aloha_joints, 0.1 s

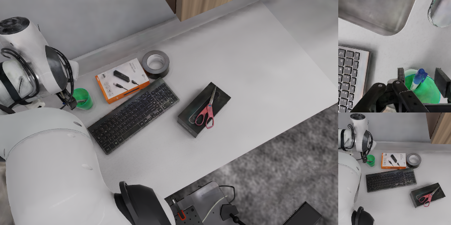R joints -3 37 7 -77 5 111 71, 712 70 105, -7 16 -98, 94 35 0, 45. Camera 302 -132 776, 28 -15 -95, -48 -88 0
[-0.044, 0.639, 0.122, -1.351, 0.089, 1.944, 1.234, 0.54]

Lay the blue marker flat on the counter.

[-0.043, 0.637, 0.121, -1.354, 0.089, 1.948, 1.235, 0.50]
